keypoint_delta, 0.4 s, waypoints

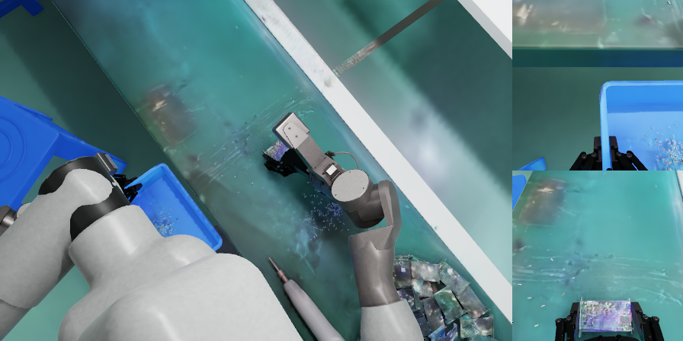R 50 1047 282, -48 70 53, 73 -2 69, 63. L -265 1144 223, 60 68 42, 61 -5 -79, 9. Camera 1081, 0 98 22, 100 0 0

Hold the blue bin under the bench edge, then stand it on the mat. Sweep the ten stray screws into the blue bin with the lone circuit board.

R500500500510500509490500490 L545500513497497507509496492
